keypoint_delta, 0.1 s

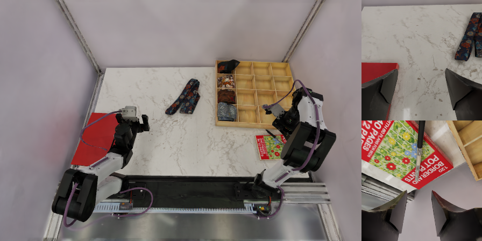R 479 845 395, 4 100 -2, 70 -1 72, 44. L -233 828 491, 7 19 98, 100 -2 -7, 84. Camera 955, -2 87 49, 100 3 0

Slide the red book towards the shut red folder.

R540520510527500483503499512 L500500500
